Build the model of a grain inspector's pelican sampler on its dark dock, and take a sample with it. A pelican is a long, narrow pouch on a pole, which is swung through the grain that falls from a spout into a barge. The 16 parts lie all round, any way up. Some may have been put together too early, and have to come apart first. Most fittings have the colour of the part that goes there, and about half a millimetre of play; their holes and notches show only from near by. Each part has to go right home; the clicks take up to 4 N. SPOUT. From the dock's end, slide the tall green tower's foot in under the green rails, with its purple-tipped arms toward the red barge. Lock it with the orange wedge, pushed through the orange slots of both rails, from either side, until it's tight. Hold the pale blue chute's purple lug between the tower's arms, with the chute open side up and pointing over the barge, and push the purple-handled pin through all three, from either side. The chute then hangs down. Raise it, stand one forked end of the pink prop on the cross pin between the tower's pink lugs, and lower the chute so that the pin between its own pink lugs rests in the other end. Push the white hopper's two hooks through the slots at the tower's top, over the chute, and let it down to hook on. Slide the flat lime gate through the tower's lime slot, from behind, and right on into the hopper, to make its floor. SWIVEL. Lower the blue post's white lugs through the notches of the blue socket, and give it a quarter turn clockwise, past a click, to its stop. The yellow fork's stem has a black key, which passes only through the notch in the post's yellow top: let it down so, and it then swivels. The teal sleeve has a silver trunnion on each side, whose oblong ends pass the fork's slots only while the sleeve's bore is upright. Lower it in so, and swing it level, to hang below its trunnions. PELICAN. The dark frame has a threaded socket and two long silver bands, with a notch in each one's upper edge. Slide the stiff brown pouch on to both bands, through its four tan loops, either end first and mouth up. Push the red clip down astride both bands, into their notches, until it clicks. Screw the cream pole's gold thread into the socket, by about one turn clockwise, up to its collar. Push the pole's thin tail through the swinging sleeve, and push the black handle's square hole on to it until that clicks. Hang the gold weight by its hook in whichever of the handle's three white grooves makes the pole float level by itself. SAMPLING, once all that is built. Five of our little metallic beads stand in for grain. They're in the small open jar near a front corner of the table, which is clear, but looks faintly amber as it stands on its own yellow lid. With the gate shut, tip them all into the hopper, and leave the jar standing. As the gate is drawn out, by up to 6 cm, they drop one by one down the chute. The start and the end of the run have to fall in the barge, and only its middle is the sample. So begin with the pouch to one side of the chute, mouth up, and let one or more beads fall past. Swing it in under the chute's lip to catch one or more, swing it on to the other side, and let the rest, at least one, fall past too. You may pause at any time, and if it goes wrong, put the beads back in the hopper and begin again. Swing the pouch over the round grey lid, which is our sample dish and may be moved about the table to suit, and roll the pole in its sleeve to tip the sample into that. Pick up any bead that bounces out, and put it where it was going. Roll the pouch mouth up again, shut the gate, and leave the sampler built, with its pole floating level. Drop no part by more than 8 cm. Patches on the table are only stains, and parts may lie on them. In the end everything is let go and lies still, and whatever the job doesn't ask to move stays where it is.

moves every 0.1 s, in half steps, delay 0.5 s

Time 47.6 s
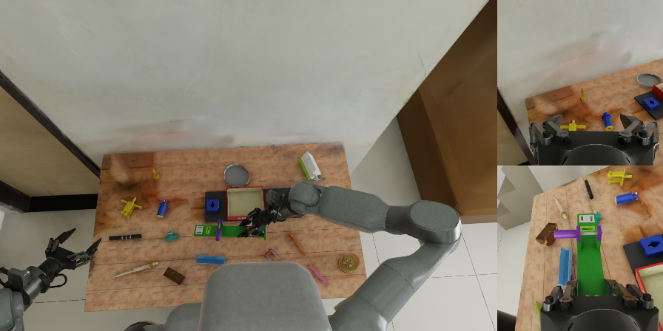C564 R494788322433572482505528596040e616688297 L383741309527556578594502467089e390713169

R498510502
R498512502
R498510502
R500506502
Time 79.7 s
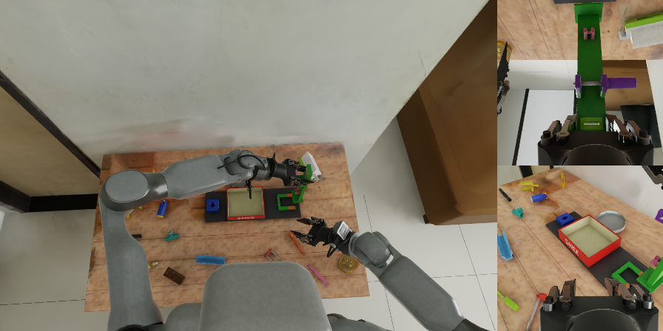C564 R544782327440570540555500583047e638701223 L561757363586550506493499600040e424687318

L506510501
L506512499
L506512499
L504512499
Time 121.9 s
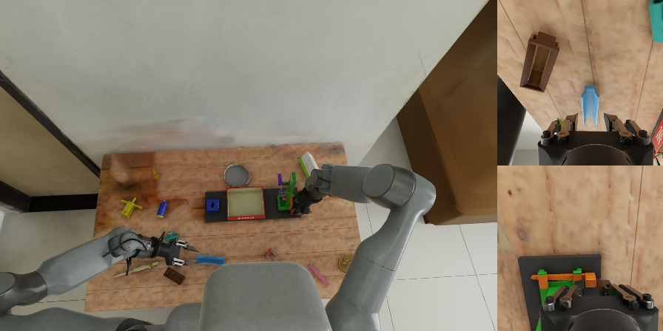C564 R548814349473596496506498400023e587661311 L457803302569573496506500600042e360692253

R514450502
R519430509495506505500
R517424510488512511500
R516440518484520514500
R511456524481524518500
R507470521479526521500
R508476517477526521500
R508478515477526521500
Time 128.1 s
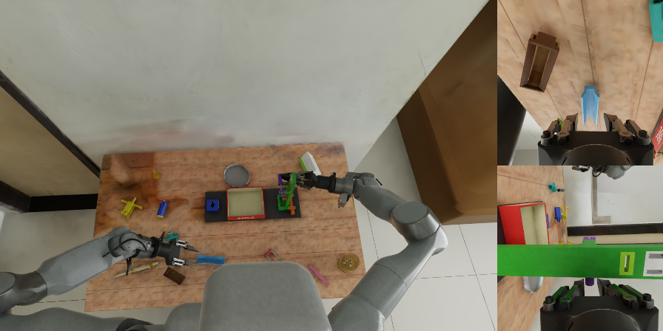C564 R533775373402508520492400499022e614701300 L457803302569573496506500600042e360692253

hold
R498502500498500500477
R496502499498502500477
R498502500500500500487
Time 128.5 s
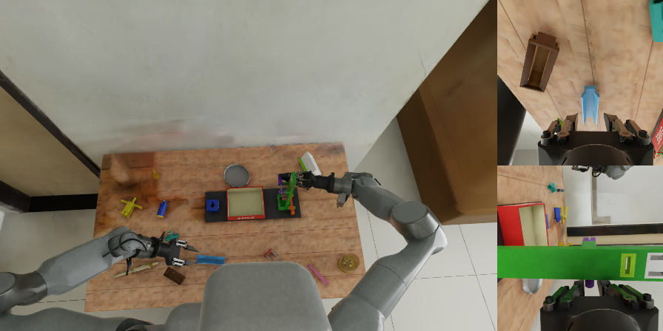C564 R532775373402508520492400500022e614701300 L457803302569573496506500600042e360692253

R500502498500500500487
R500500498500500500487
hold
hold
hold
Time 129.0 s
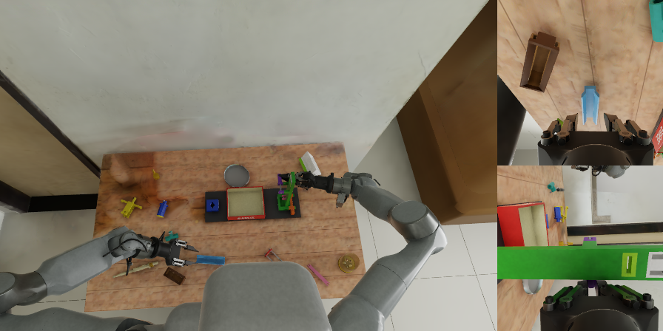C564 R531775373402508520492400500013e614701300 L457803302569573496506500600042e360692253

hold
R499500504
R499500508
R498500512
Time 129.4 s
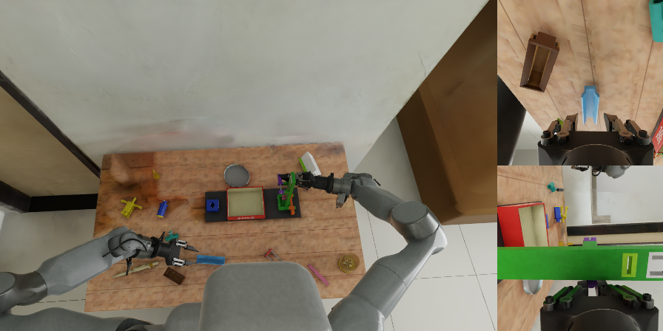C564 R531776373402508520492400500013e614701300 L457803302569573496506500600042e360692253

R499500510
R499500510
R501500510
R500500512
R499500510
R499500510
R498500512
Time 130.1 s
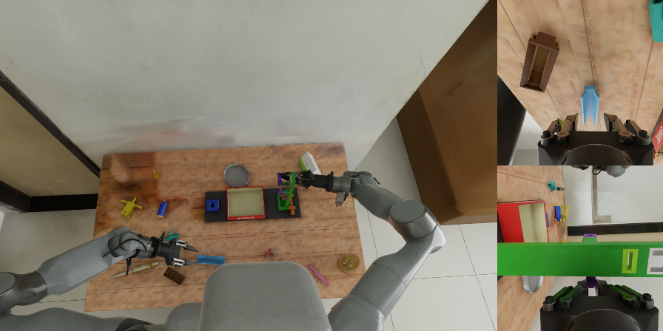C564 R531776374402508520492400500013e613701301 L457803302569573496506500600042e360692253

R498500512
R499500510
R499500510
R498500512
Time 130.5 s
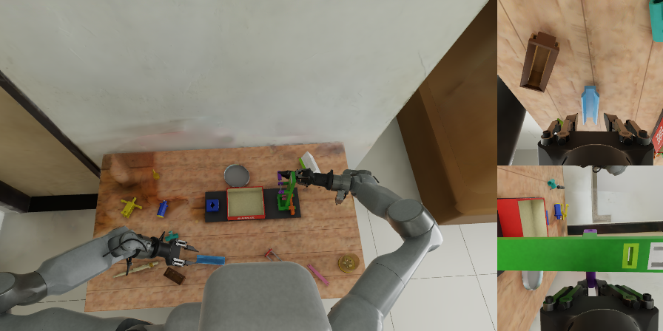C564 R531776376402508520492400500013e612702302 L457803302569573496506500600042e360692253

R498500512
R499500510
R499500510
R499500510
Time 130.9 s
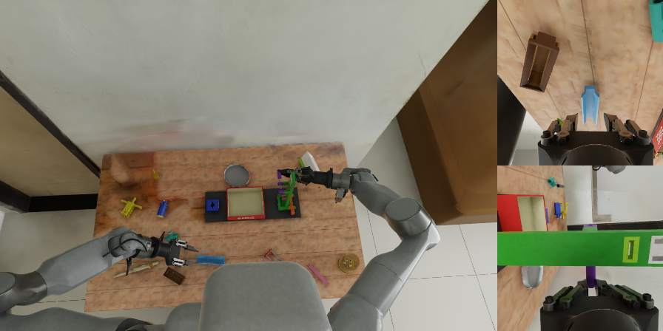C564 R531776378402508520492400500013e611702303 L457803302569573496506500600042e360692253

R498500512
R499500510
R499500510
R498500512
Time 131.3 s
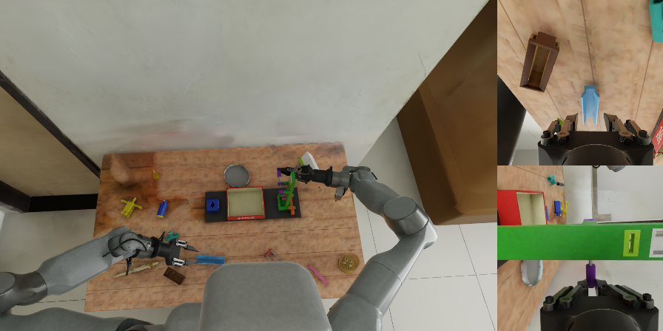C564 R531776380402508520492400500013e609703304 L457803302569573496506500600042e360692253

R498500512
R499500510
R499500510
R498498512
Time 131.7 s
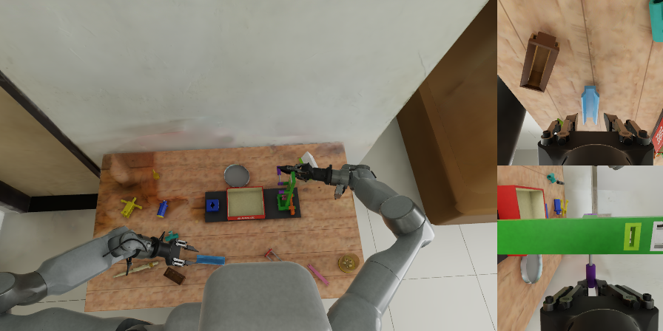C564 R531776382402508520492400500013e608704305 L457803302569573496506500600042e360692253

R498498512
R499496510
R499498506
R499496504
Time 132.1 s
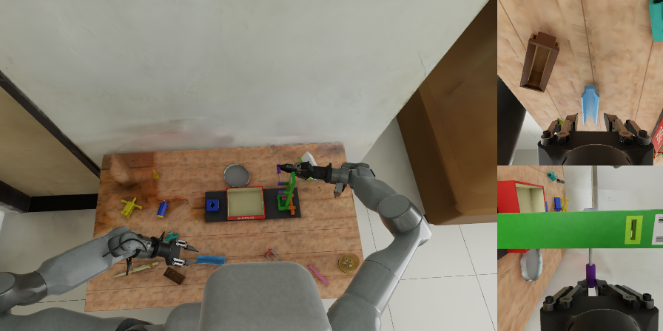C564 R531776383402508520491400500013e607705306 L457803302569573496506500600042e360692253

R500496502
R500496502
R500496502
hold
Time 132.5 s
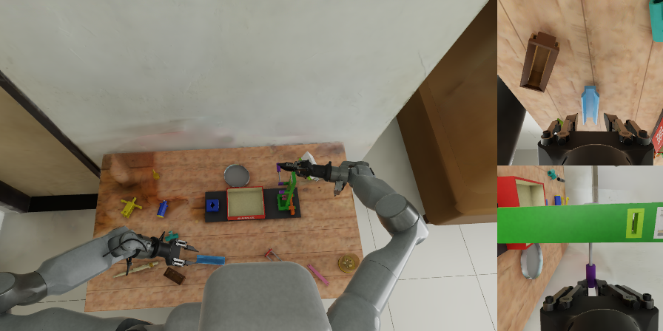C564 R531776385402509520491400500013e606706306 L457803302569573496506500600042e360692253

hold
hold
hold
L510508499500502502500
L518514498
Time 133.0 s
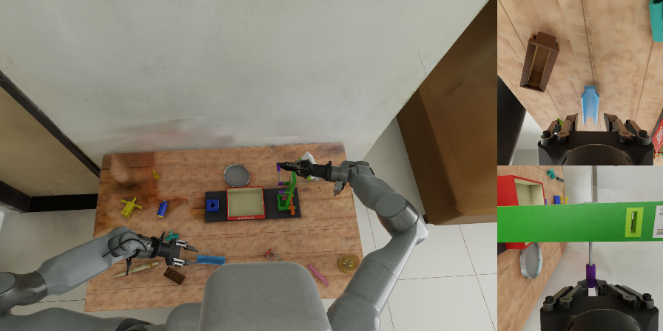C564 R531776385402508520492400500013e606706306 L457803302569573496506500600042e361691253

L521518497
L519516496
L516514498
L516514500
L512510500
L510510499
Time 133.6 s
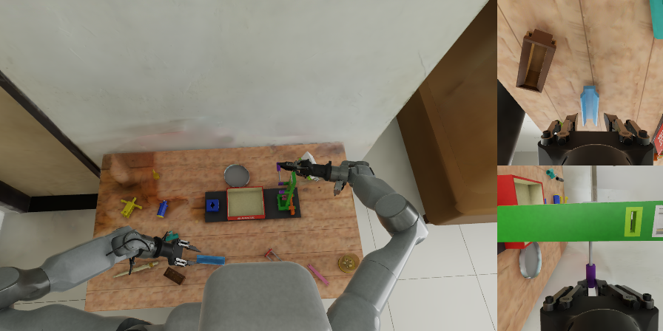C564 R531776385402508520492400500013e606706306 L459805302568573495507500600042e361691256

L508510499
L508510499
L508510499
L510508501
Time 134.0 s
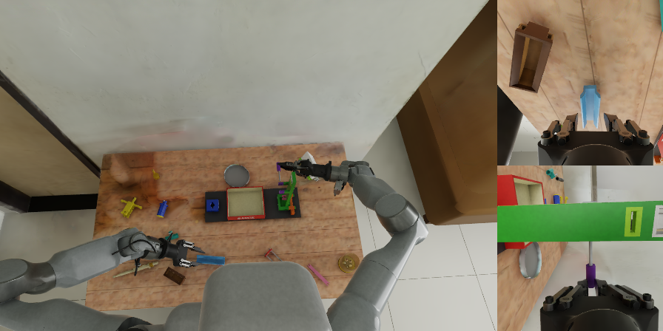C564 R531776385402508520492400500013e606706306 L463807302568573495507500600042e363692261

L508508501
L506506501
L506506499
L508506499
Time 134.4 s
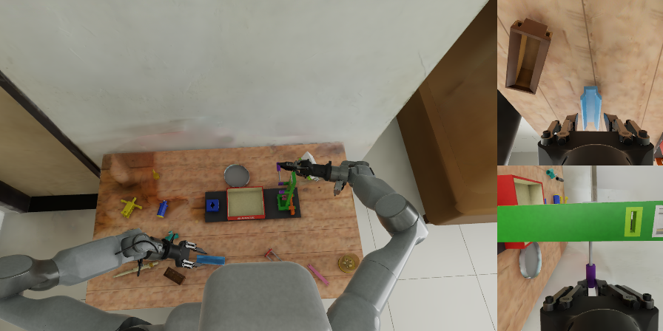C564 R531776385402508520492400500013e606706306 L464809301568573495507500600042e364693264

L506506501
L504506501
L506506501
L508508499
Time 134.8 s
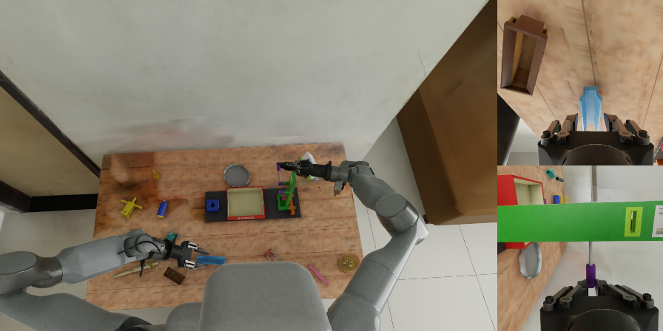C564 R531776385402508520492400500013e606706306 L466811301568573495507500600042e364694266

L506508501
L506508501
L504504501
hold
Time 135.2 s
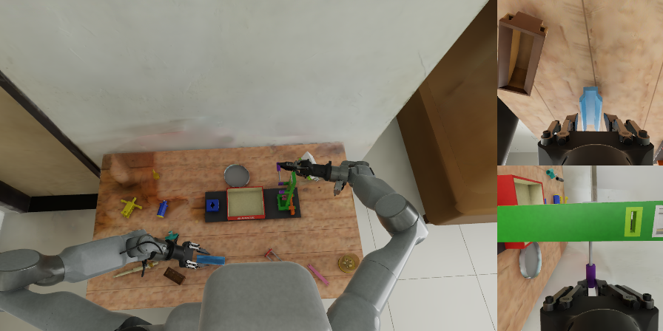C564 R531776385402508520492400500013e606706306 L467812301568573495507500600042e365694268

hold
hold
hold
L502502502500498500460
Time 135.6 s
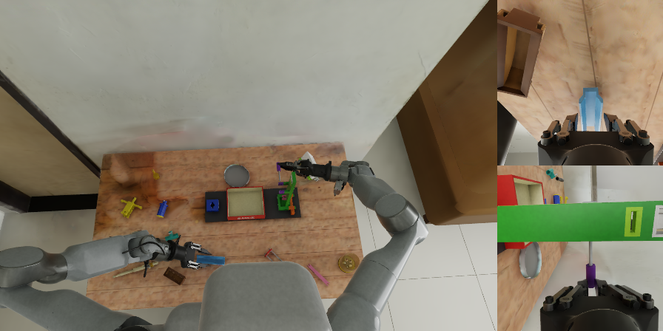C564 R531776385402508520492400500013e606706306 L468813301568573495507500600042e366695269

L502502502500498500460
L500500500500500500470
L500500500500500502472
L500500500500500502472
L500500500500500500472
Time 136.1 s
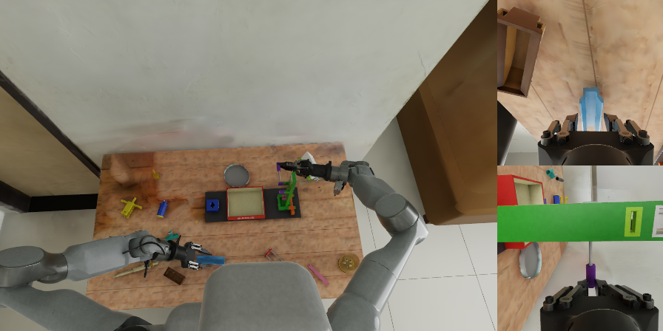C564 R531776385402508520492400500013e606706306 L468814301568573495507500600036e366695270

hold
hold
hold
hold
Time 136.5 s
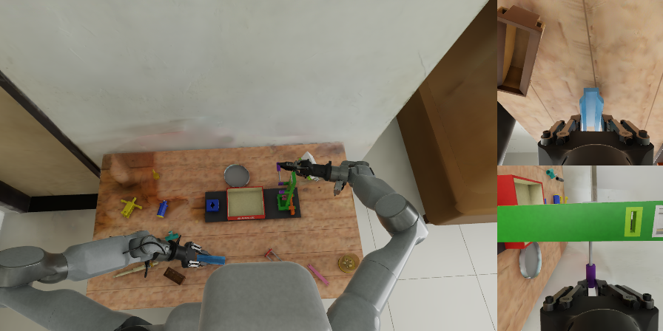C564 R531776385402508520492400500013e606706306 L469814302568573496506500600029e366695269

L498468500
L494436499
L483406506
L469396508
L495400534
L529408556502496498490
L536438547
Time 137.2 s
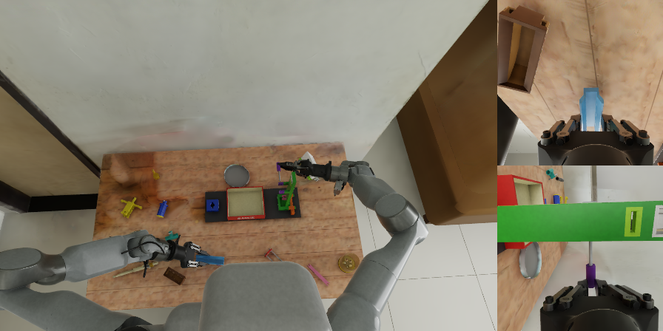C564 R531776385402508520492400500013e606706306 L468812301567574495507501600029e365694268

L526470530
L522488519
L521488521502498500490
L519488521
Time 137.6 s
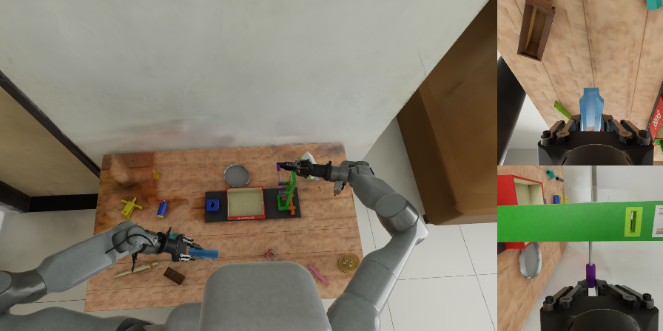C564 R531776385402508520492400500013e606706306 L465792305568574495505502600029e361689254

L522486519
L522486519
L518488519
L518490519
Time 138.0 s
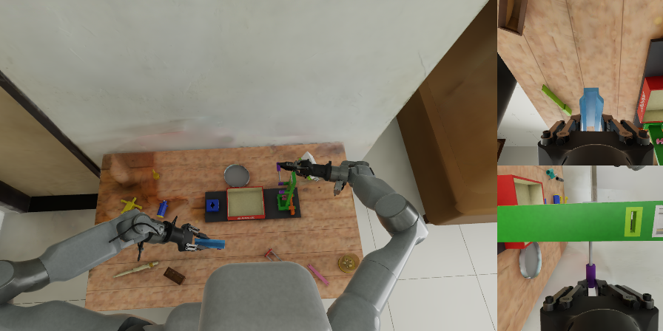C564 R531776385402508520492400500013e606706306 L470785311568573497505500600029e363686259

L519488521500498502490
L521488521
L523486521
L521488521
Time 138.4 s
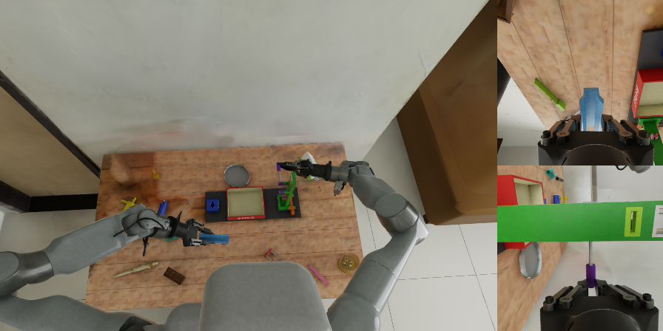C564 R531776385402508520492400500013e606706306 L474783315568573497504500600029e364685264

L519488521502498500490
L519488521
L520488519
L522488519
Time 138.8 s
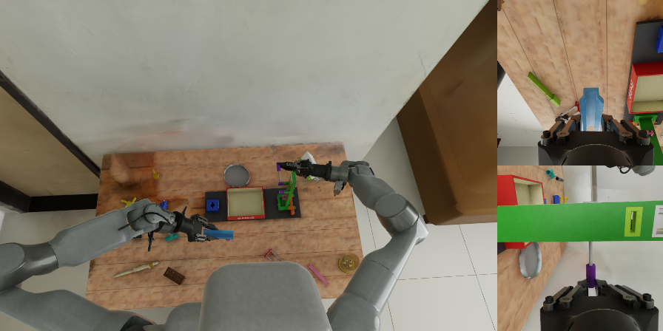C564 R531776385402508520492400500013e606706306 L478781318567574497503501600029e366684269

L522488519500498500490
L521488521
L519488521
L521488521
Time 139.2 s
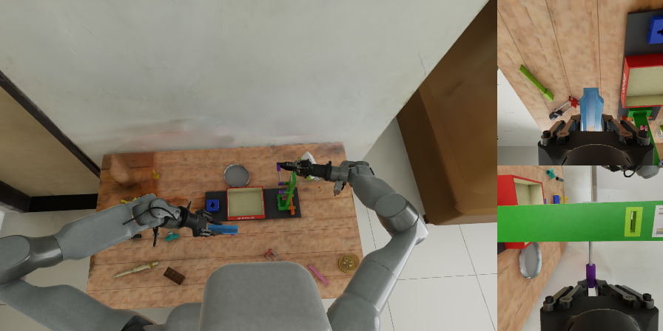C564 R531776385402508520492400500013e606706306 L482779322567574498503500600029e369682273

L521488521500498500490
L521488521
L520488519
L520488519
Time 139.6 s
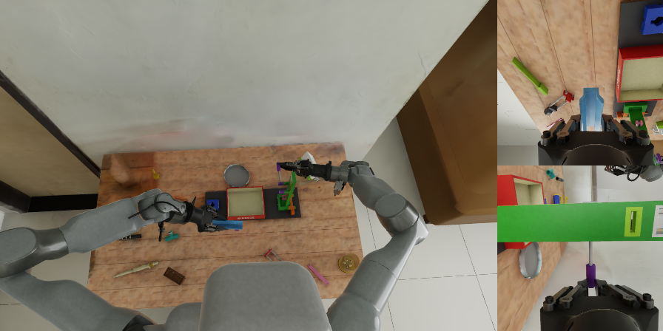C564 R531776385402508520492400500013e606706306 L486776326567574499502500600029e371681278

L519488521500498498490
L521488521
L521488521
L521488521502498500490
